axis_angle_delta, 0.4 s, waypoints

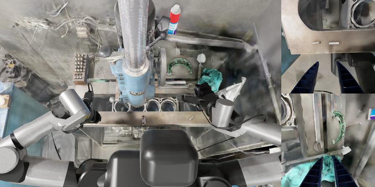R 427 -253 101, 71 11 -69, 70 -2 72, 21. L 259 289 78, 6 1 -100, 0 -100 -1, 40. Camera 27 48 1048, 36 -1 -93, 0 -100 0

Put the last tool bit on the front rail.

right position: 0.0 0.0 0.0; gripper: 2.1
left position: -0.1 0.2 0.3; rotation: -0.21 -0.89 0.40 0.3; gripper: 4.1
